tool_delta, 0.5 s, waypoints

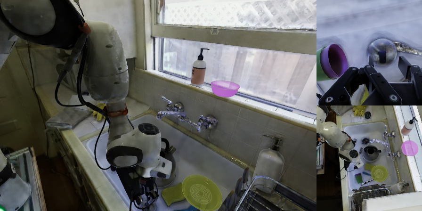R -42 640 389, -4 100 -4, -53 1 85, 49. Camera 559, 1 47 88, 100 -1 0

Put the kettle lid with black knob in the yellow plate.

R486503561499499495499
